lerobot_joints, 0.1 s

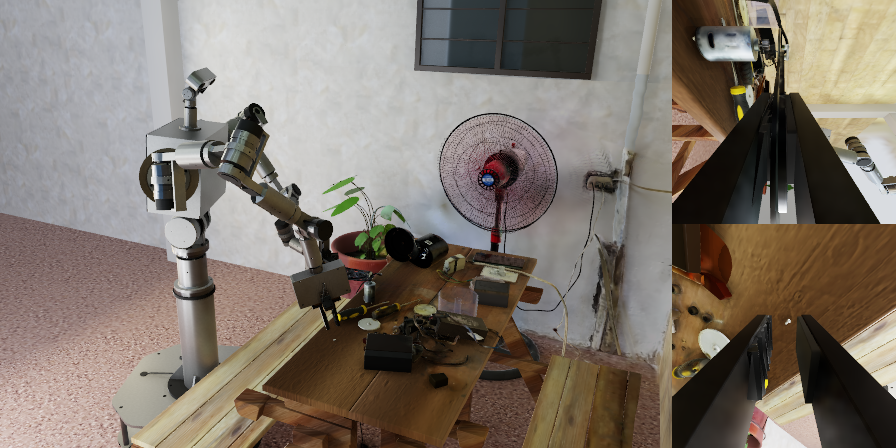R joints 10 29 -31 -92 95 38 121, 445 -402 67, 22 10 -97, -91 -32 -24, 19. L joints 41 98 -19 -67 -111 -41 -22, 434 -114 95, 67 -74 0, 0 0 100, 7. Camera 617 -1835 875, -10 93 -34, 99 11 0
{"right_j1.pos": 9.5, "right_j2.pos": 29.1, "right_j3.pos": -30.7, "right_j4.pos": -91.7, "right_j5.pos": 95.3, "right_j6.pos": 38.4, "right_j7.pos": 120.8, "right_grip.pos": 26, "left_j1.pos": 41.2, "left_j2.pos": 97.6, "left_j3.pos": -19.4, "left_j4.pos": -67.2, "left_j5.pos": -111.5, "left_j6.pos": -41.3, "left_j7.pos": -21.8, "left_grip.pos": 9}

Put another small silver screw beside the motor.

{"right_j1.pos": 9.6, "right_j2.pos": 31.3, "right_j3.pos": -29.4, "right_j4.pos": -88.0, "right_j5.pos": 100.7, "right_j6.pos": 44.0, "right_j7.pos": 129.3, "right_grip.pos": 25, "left_j1.pos": 41.2, "left_j2.pos": 97.6, "left_j3.pos": -19.4, "left_j4.pos": -67.2, "left_j5.pos": -111.5, "left_j6.pos": -41.3, "left_j7.pos": -21.8, "left_grip.pos": 1}
